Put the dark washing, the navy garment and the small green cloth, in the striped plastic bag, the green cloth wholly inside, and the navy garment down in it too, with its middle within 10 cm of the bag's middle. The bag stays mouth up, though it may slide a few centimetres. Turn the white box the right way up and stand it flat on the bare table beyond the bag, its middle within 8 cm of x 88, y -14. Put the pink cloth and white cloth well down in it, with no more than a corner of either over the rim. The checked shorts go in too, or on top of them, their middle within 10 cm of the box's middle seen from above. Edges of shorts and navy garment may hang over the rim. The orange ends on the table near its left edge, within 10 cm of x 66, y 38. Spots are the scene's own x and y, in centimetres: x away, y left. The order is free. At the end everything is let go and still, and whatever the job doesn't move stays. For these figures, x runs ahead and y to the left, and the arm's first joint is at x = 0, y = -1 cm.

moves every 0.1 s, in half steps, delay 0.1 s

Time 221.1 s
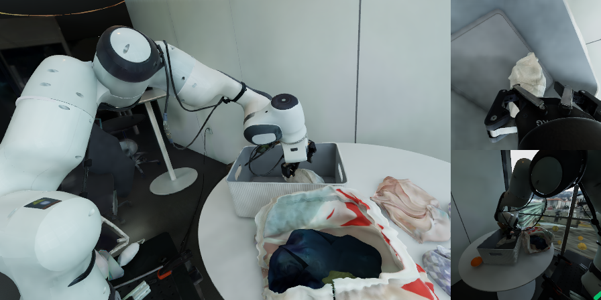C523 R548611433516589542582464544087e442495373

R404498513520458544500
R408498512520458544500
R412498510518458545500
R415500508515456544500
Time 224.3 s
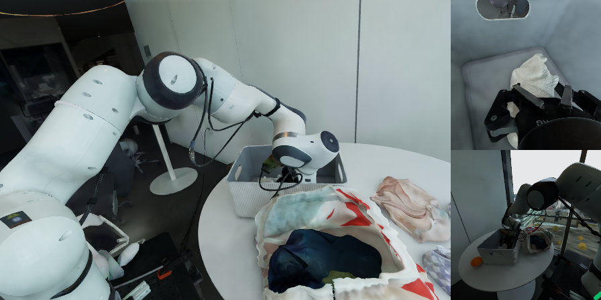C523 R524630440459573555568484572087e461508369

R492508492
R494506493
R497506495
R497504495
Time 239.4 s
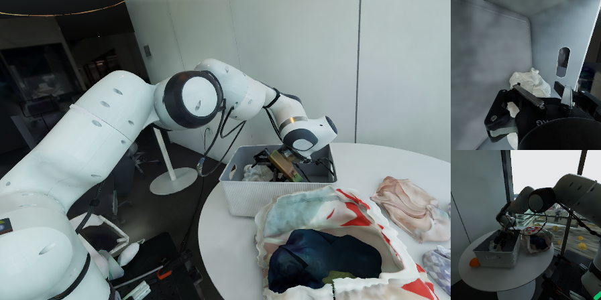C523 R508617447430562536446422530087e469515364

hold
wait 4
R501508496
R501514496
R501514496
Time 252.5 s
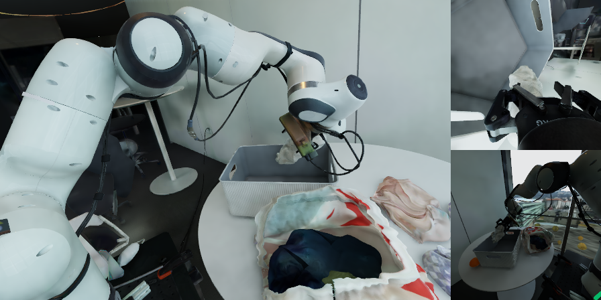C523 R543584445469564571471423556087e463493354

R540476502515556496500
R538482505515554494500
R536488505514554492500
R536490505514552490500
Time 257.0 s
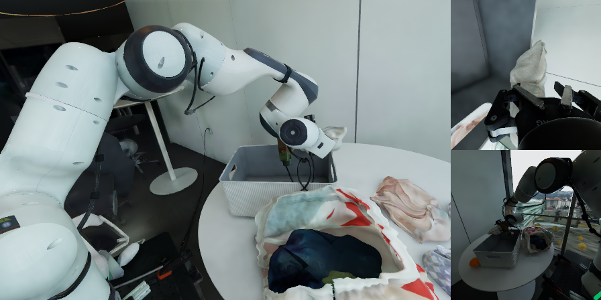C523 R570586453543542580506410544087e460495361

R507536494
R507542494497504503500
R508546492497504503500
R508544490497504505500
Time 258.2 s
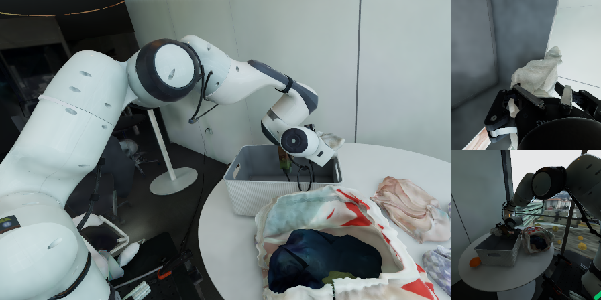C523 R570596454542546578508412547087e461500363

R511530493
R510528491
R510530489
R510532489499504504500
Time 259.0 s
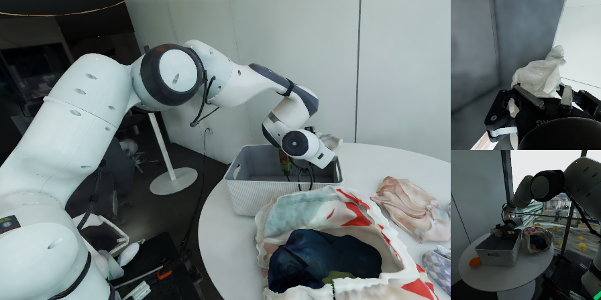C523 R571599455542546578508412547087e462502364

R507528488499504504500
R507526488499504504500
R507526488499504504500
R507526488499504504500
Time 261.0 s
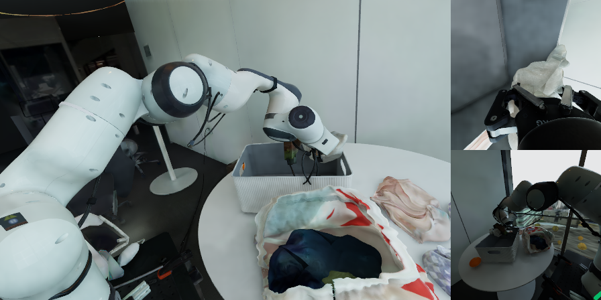C523 R576601459537564567517424563088e462511370

R496578486488502509500
R494578483488502509500
R493578481490502509500
R493578479490502509500
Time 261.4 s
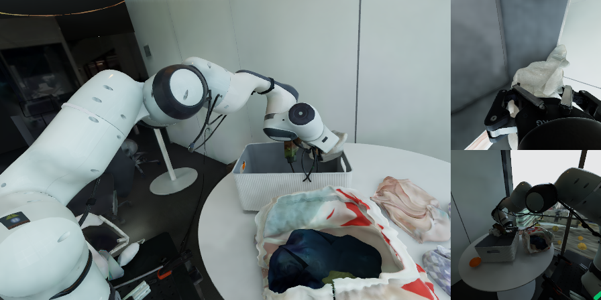C523 R577601460537566566518426564088e461513371

R493576479490502509500
R491576480490502509500
R491578480490502509500
R490576478490502509500
R490570476494502508500
R488564476498502507500
R485556475499502504500
R485550473503500503500
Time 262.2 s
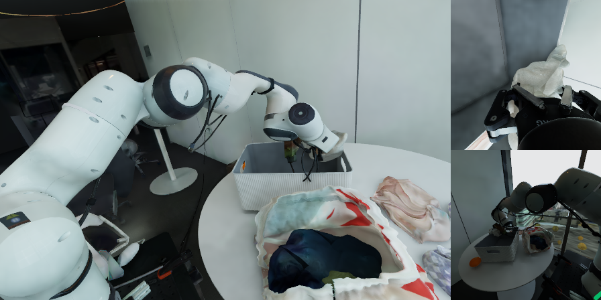C523 R577601460538565566518425564088e461513371

R480544472504500501500
R478538473505498503500
R476530471505498503500
R474524472507498502500
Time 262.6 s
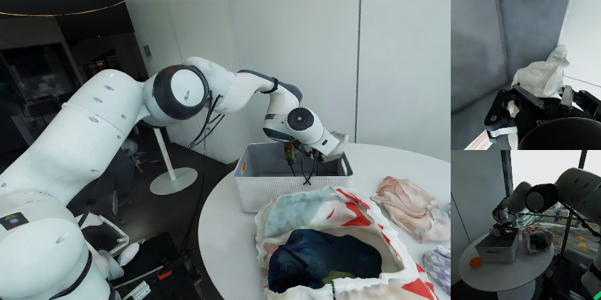C523 R577601459540562568516423561088e462512370

R473518474506498500500
R471510476508498500500
R472500478508498500500
R472492480511498501500
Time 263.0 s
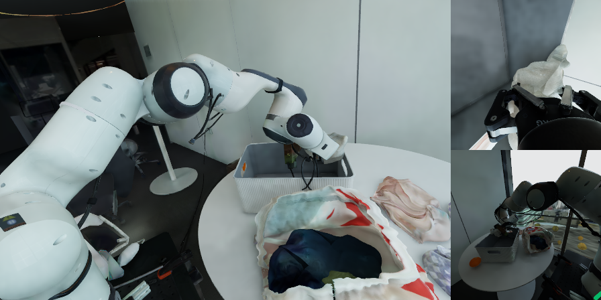C523 R576602457541559570515420559088e462511369

R468484481511498501500
R466478480509496502500
R461474479507496504500
R457472478507496504500
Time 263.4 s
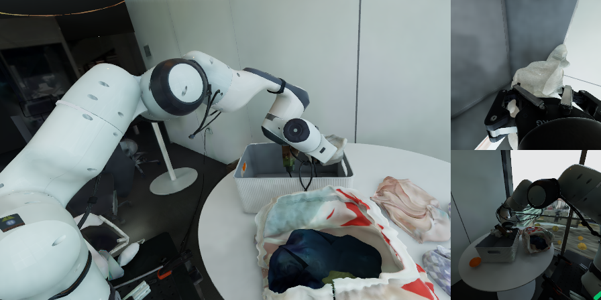C523 R574602456543557570513419558087e462508368

R451474478506496507500
R444478477503496510500
R434488478499496513500
R426494478494494516500
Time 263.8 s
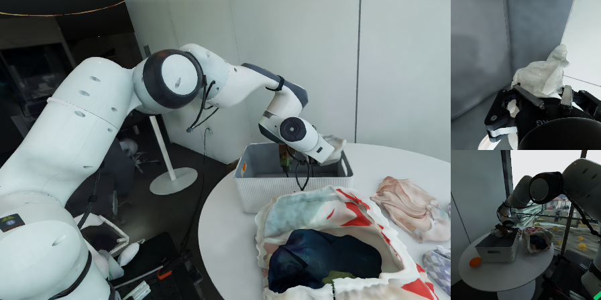C523 R571601453542558570514420558087e461504367

R420502477490494519500
R416506478487496522500
R415506477487498522500
R413508475487498522500
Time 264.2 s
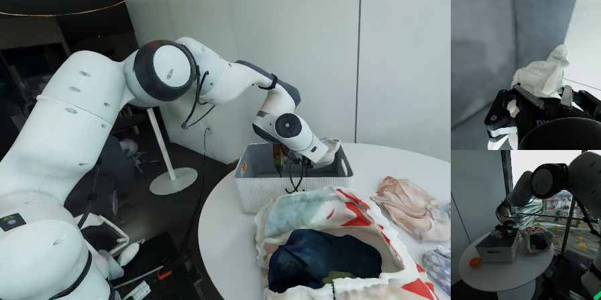C523 R563602452537564568517424562087e458499366

R417506474487500522500
R425506474489500521500
R433502474490500519500
R448498476494500516500
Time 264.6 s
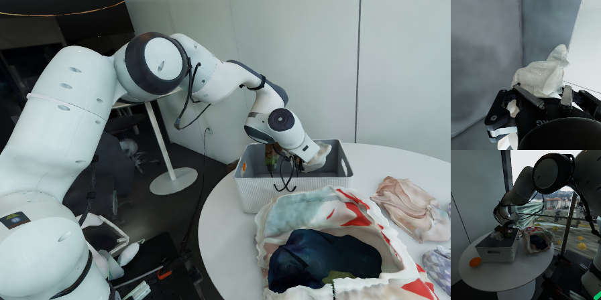C523 R555605451531570564521429568087e455496366

R455498477495500514500
R457498478495502514500
R457500478495502514500
R456500481495500514500
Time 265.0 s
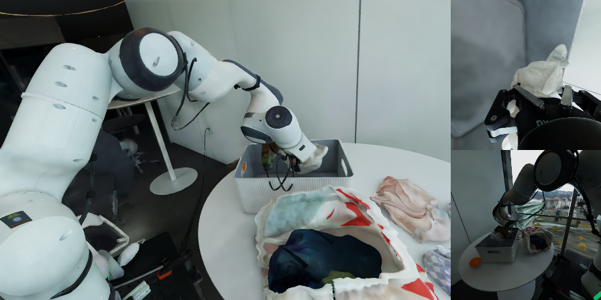C523 R551605450529573562524432570087e453494365

R456500481495500512500
R460498480495500512500
R464498480497502511500
R468496479497502511500
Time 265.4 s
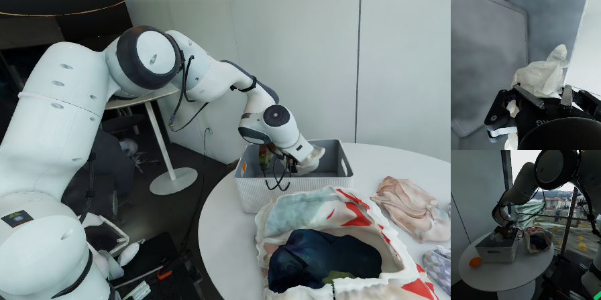C523 R549606450526575560525434571087e452493365

R472496480498502509500
R477494481498502509500
R477494483500502508500
R477494483500502508500
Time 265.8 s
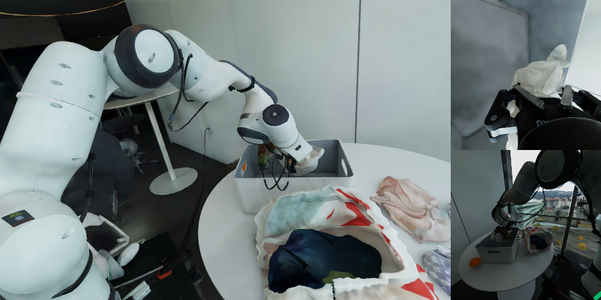C523 R548606449526576560525435572087e452493365

R477494483500502508500
R480494487500500506500
R483494492
R489496497
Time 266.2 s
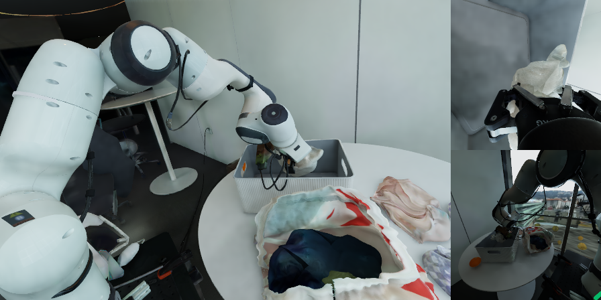C523 R546606447525577559528436572087e451491364

R494500500
hold
R501504504
R503502503
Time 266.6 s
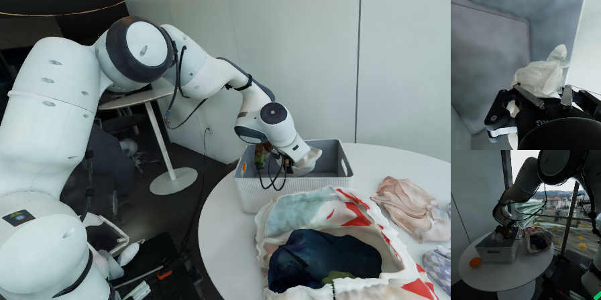C523 R544605447524577559528436572087e450490364

R503502503
R505502503
R505502503
R505502503
R505502503
R505502503
R505502503
R505502503
R505502503
R505502503
R504504501
R502504501
hold
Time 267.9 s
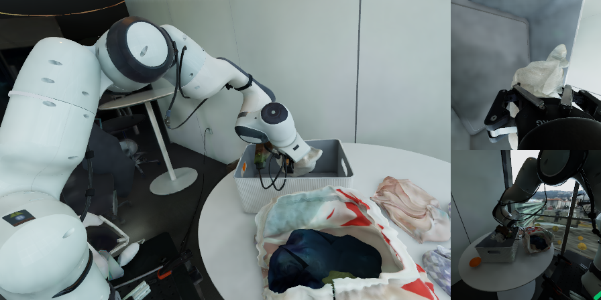C523 R545605447524577559528436572087e450490364

hold
hold
hold
hold
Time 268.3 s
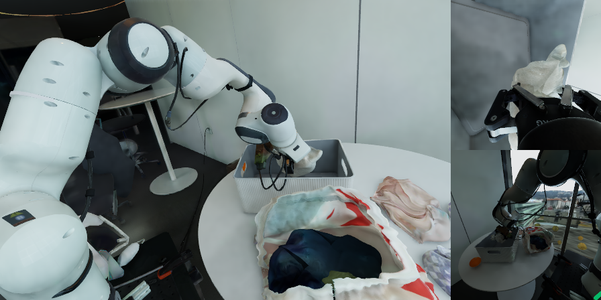C523 R545606447524577559528436572087e451490364

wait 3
R498502492489486499500
R495504487481474497500
R489506482473464499500
R487506481469462500500
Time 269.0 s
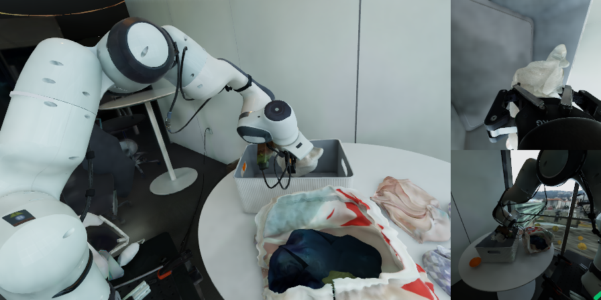C523 R545606446520580557520440577087e451490364

R483506482467460498500
R481506484466460496500
R482508486466460496500
R484510488464460497500
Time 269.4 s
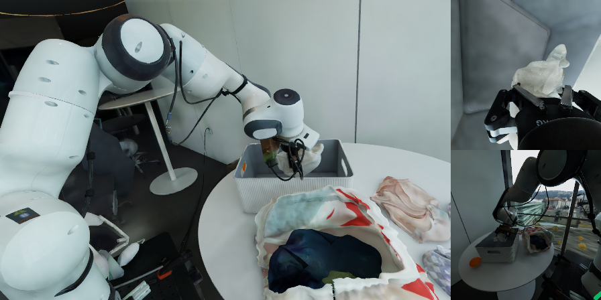C523 R543607443510588546500454589087e450490364

R488510487464458497500
R490510486464458497500
R493510487466458496500
R495508489466458496500
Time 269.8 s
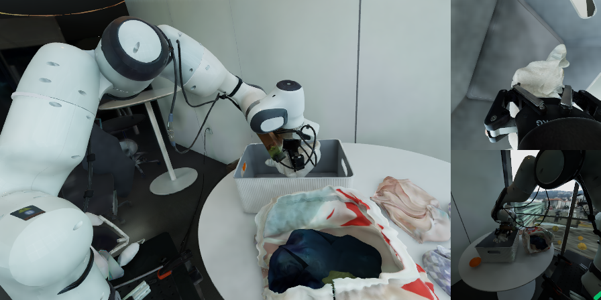C523 R541608440502595531478470593087e449491367

R494508491466458494500
R494508493464456495500
R495506495464454495500
R495506497464452495500
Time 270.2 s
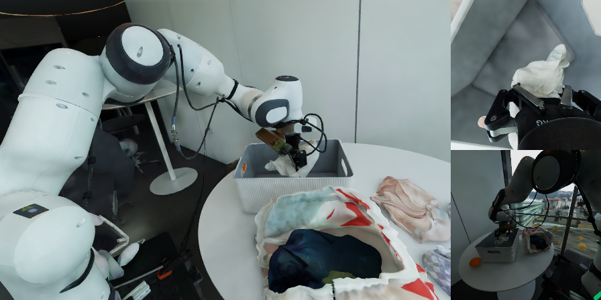C523 R539609437499599514458487590087e448494369

R495506497476448494500
R496506499486446493500
R495504497495444495500
R493502496501442498500
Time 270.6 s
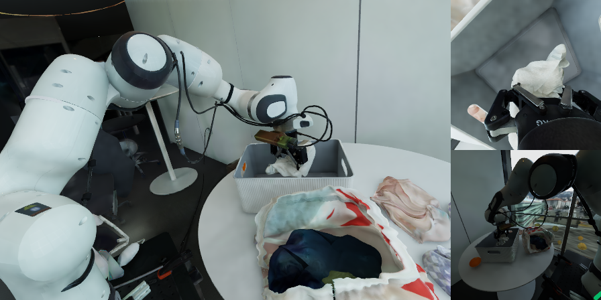C523 R538610437500600502437498577087e448497372

R489500499506442498500
R485500500508442500500
R482498501510442499500
R480494501512440499500
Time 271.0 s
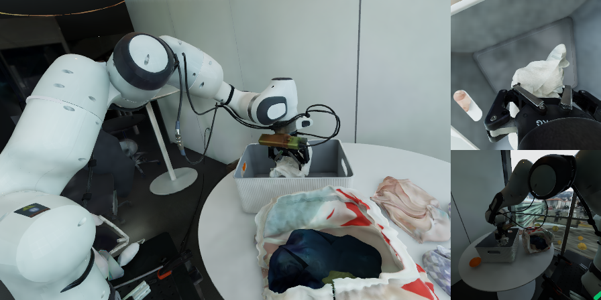C523 R538612436500600503417498556087e449498371

R476490502512440499500
R474488503512440499500
R474486503512442499500e511464462
R474488503514442498500e513464462
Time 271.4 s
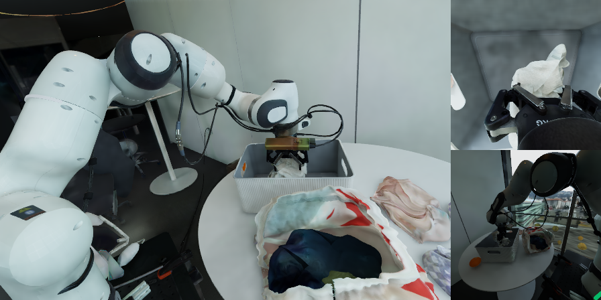C523 R536613437498600506405496530087e450496369

R472488503514442498500
R472488503514440498500
R470488504512440497500
R470490506512440497500
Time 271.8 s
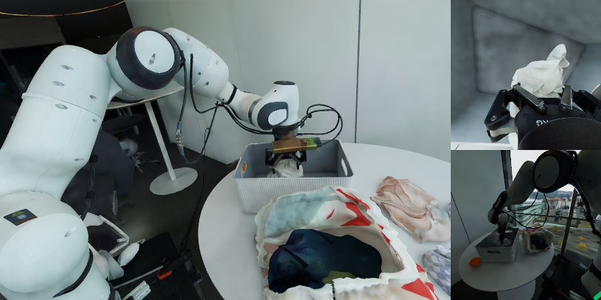C523 R534613437495599510400495501087e453494366

R470490506512440497500
R470492504514442496500
R472492503514442496500
R471492501514442496500
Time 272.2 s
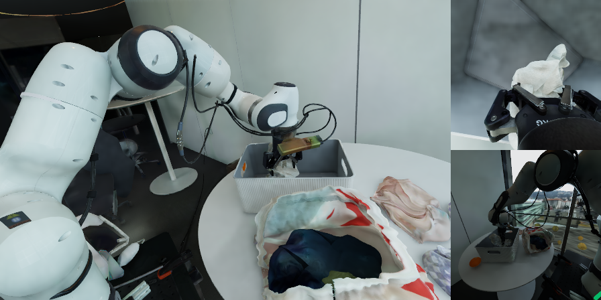C523 R531614438492599513404496472087e455494364

R471492501512442497500
R471492501512442499500
R469492502519444508500
R469492500521448517500
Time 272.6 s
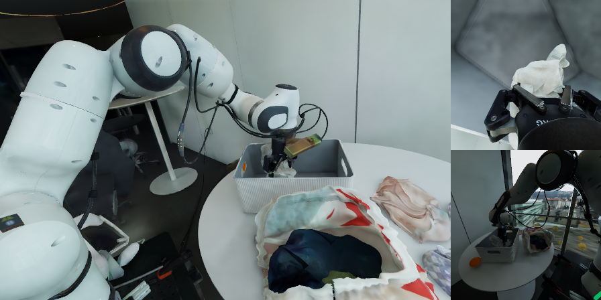C523 R528615439488598515416498446087e457494362

R467494500523450525500
R467494507526454528500
R465500515529454532500
R462506522528456530500
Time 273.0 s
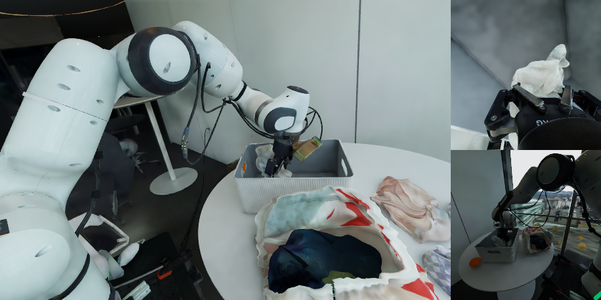C523 R524615436473595518432495426087e462495358

R472506526523468523500
R474506527522472521500
R475504529520474520500
R472502528520476520500
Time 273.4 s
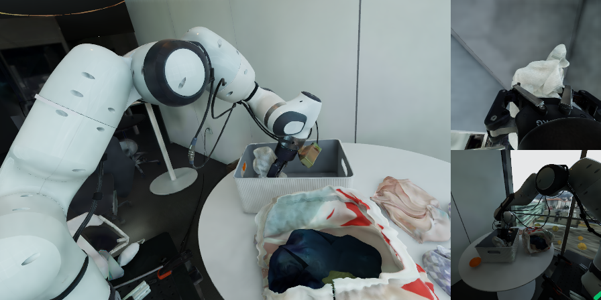C523 R520617436460589520447495416087e467499356

R478500526519480518500
R477500524519480518500
R477498524519478518500
R479498524517480516500
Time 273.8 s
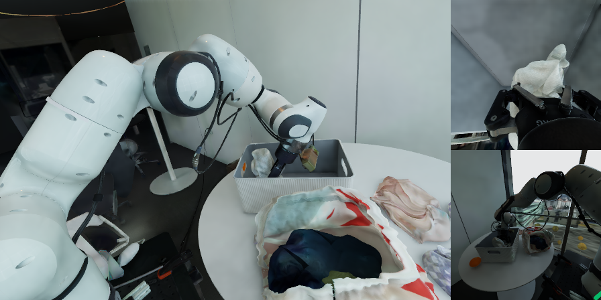C523 R517619436451585520457496410087e470504356

R486496524514486513500
R490494523511492510500
R493492520510496506500
R492490519508498506500
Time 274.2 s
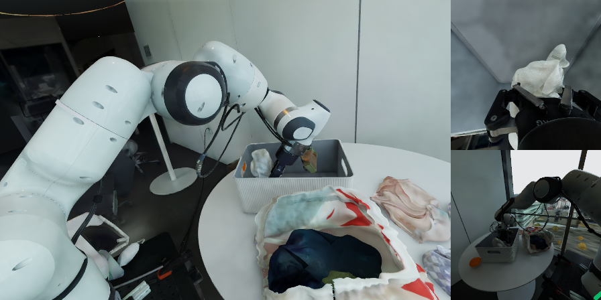C523 R516620437446582519462497407087e472507356

R492488519507498504500
R492490517505500505500
R494494510
R497498505
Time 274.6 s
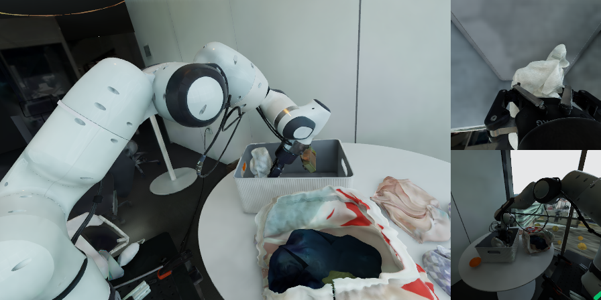C523 R516618439445581521463499407087e472508356

hold
hold
hold
hold
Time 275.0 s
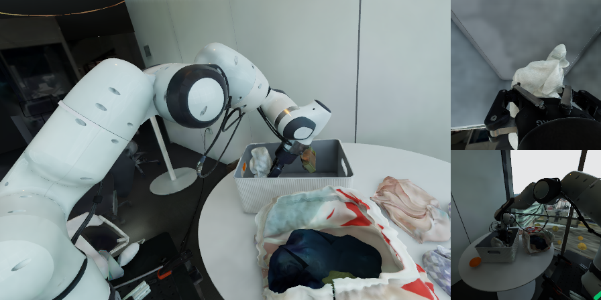C523 R515618439444580522463499407087e473509356

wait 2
R500508500
R499516498
R500524500
R500530500
R502532501
R505532503
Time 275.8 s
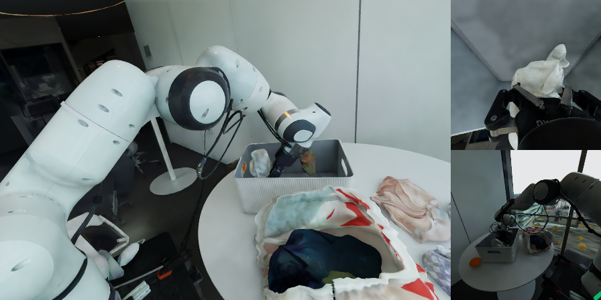C523 R515621439443579521463498407087e473510357

R507532504
R510532506
R510534506
R510534506
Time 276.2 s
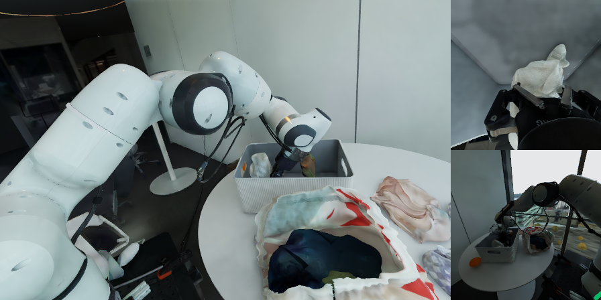C523 R514624438442579521464498407087e474512357

R510534506503502495500
R510536508502500493500
R510542506502500493500
R510546506502502493500
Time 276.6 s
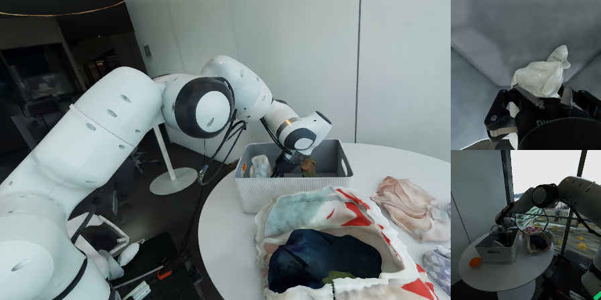C523 R514627439442579521464498407087e474514358

R512548505500502494500
R512548505500502494500
R512548505500500494500
R511552503500500494500
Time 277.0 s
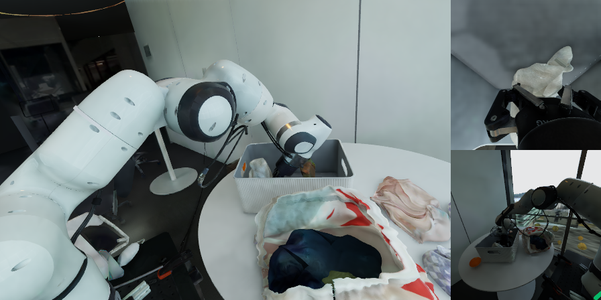C523 R514630439442579521464498407087e475516358

R515558500500500494500
R516562498500502494500
R518562497500502494500
R523560494500502494500
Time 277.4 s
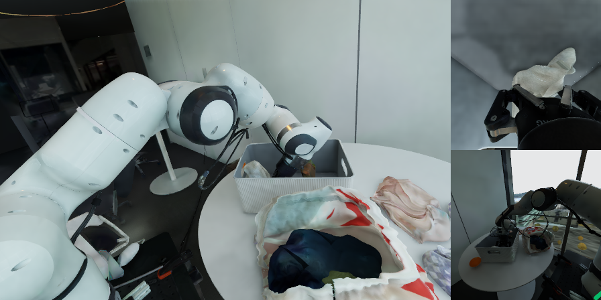C523 R514631439442578522464499407087e475518358

R529558491500500492500
R534558487498500492500
R537558482498500494500
R538560480498500494500
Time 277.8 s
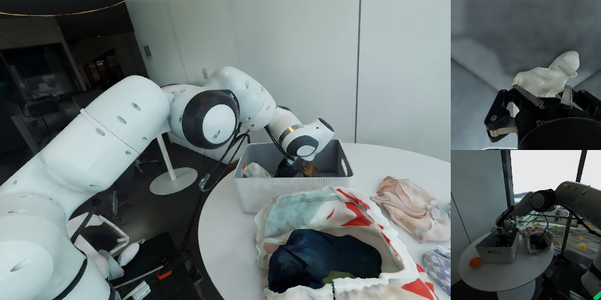C523 R516632440442578523463500407087e476520358

R542562477496500493500
R541564475496500493500
R541566475496498491500
R542568472496498491500
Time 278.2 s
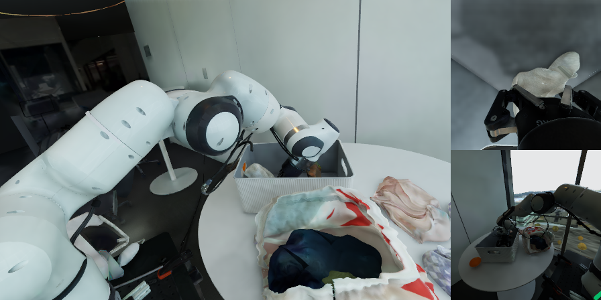C523 R519632439441577524462500407087e477523357

R542570471496498491500
R538570472495498489500
R536572472493498489500
R536574470493496489500
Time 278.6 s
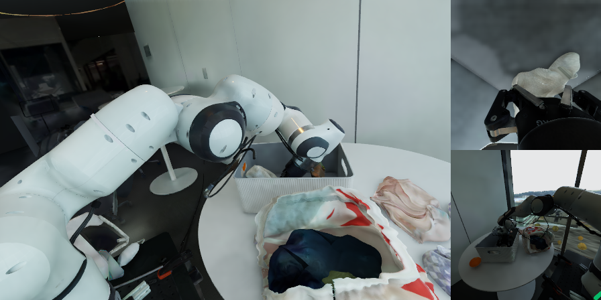C523 R522633439441577525462501408087e478526357

R536576470493496489500
R537576468493496487500
R539578467493498487500
R535578468493498487500
